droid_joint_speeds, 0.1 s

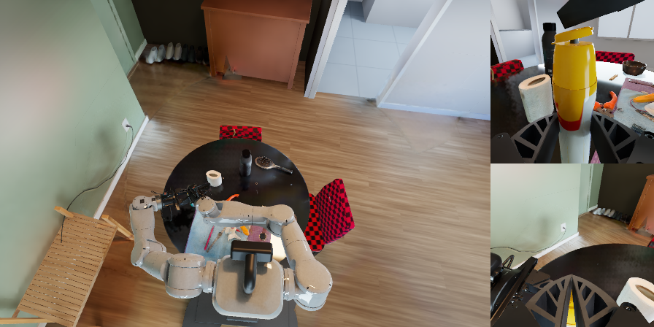R joints -26 -101 -6 -72 86 12 -48, 446 325 222, 68 57 -47, 64 -77 0, 0. L joints 70 -44 -77 -42 -36 -21 -84, 445 334 133, 45 -86 -26, -89 -46 0, 36. Camera -105 20 1429, 51 2 -86, 8 -100 2

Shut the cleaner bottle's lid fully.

[-0.01, 0.00, -0.01, 0.00, -0.01, -0.01, -0.01, 1.00, 0.00, 0.00, 0.00, 0.00, 0.00, 0.00, 0.00, 0.84]
